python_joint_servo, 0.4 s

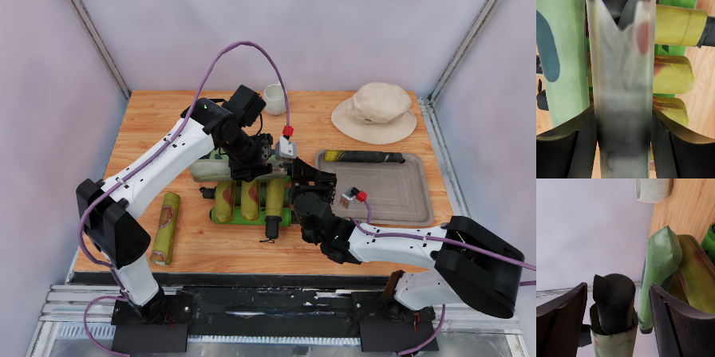R joints 57 80 30 33 60 104, 307 -73 191, 99 -6 -15, -15 -1 -99, 57. L joints -39 105 103 -69 13 51, 303 48 198, 11 -40 -91, -99 1 -12, 43. Camera -110 -2 859, 51 1 -86, -1 -100 -2
right.servo_j([1.003, 1.391, 0.522, 0.572, 1.044, 1.812])
right.gripper.move(0.057)
left.servo_j([-0.672, 1.825, 1.803, -1.200, 0.236, 0.890])
left.gripper.move(0.043)

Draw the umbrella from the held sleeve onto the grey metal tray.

right.servo_j([1.006, 1.402, 0.545, 0.562, 1.054, 1.824])
right.gripper.move(0.010)
left.servo_j([-0.672, 1.826, 1.804, -1.201, 0.234, 0.890])
left.gripper.move(0.024)
